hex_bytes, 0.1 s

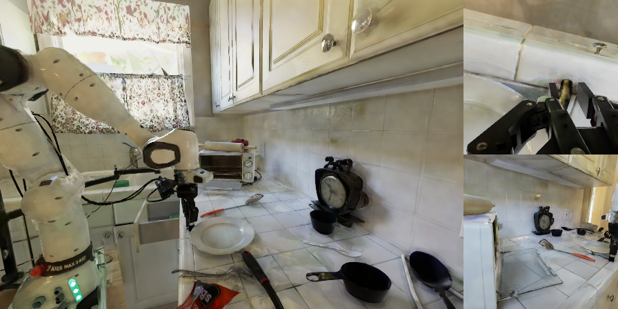R -158 355 630, 0 100 -1, -48 1 88, 26. Camera 368, 0 15 99, 100 2 0

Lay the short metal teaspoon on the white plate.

800800800800800800B3C
